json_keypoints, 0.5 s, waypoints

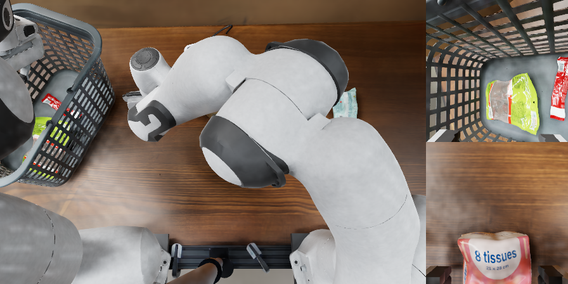R 433 193 21, 0 0 -100, 7 -100 0, 68. L 396 522 262, -43 20 -88, 80 -37 -47, 59. Camera 26 26 902, 32 2 -95, 0 -100 -2
{"right": {"points": [433.5, 193.6, 141.2, 430.5, 236.9, 21.0, 436.4, 149.1, 21.4]}, "left": {"points": [447.1, 497.8, 368.1, 427.7, 507.3, 243.5, 364.3, 537.0, 281.0]}}

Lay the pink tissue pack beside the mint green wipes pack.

{"right": {"points": [433.5, 194.4, 139.5, 430.9, 233.8, 19.4, 436.2, 154.1, 19.7]}, "left": {"points": [444.3, 496.1, 367.6, 425.0, 504.8, 243.0, 361.6, 534.6, 280.1]}}
